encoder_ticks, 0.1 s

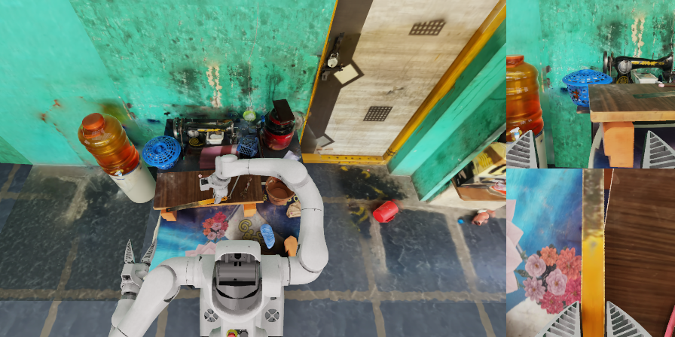R joints 48 -6 -106 -88 57 -55 41, 426 138 190, -5 21 -98, 97 23 -1, 24. L joints 139 31 -18 -106 -44 -53 -9, 203 467 197, 98 3 -21, 3 -100 0, 108. Camera -163 -19 1507, 51 -3 -86, -1 -100 3
2590,1979,845,1042,2693,1424,2517,24,3632,2396,1839,838,1547,1445,1944,108

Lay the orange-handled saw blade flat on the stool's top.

2561,2030,881,1110,2730,1360,2470,0,3632,2396,1839,838,1547,1445,1944,110
